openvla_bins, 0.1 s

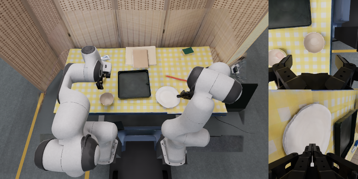R 364 55 1280, -71 15 69, -66 -46 -59, 1. L -212 -47 1061, 4 45 89, -2 89 -45, 85. Camera 1233, -2 -46 -89

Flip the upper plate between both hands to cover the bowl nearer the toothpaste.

128 128 128 129 128 128 1 128 128 128 128 128 128 255
